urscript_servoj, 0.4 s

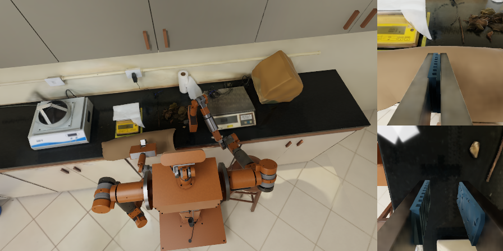R joints 148 -101 -108 -67 17 122 -60, 485 -73 96, 0 9 -100, 100 -1 0, 25. L joints -72 -99 149 -143 59 89 -24, 388 247 141, 82 2 -57, 2 -100 -1, 0. Camera -200 -9 1369, 48 -3 -88, -11 -99 -2
servoj([2.5849, -1.7714, -1.8916, -1.1625, 0.3012, 2.1277, -1.0471]) # right
rq_move(181) # right
servoj([-1.2586, -1.7226, 2.6064, -2.4995, 1.0314, 1.5451, -0.4139]) # left
rq_move(255) # left

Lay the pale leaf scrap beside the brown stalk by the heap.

servoj([2.5814, -1.7668, -1.8908, -1.1766, 0.3011, 2.1339, -1.0471]) # right
rq_move(185) # right
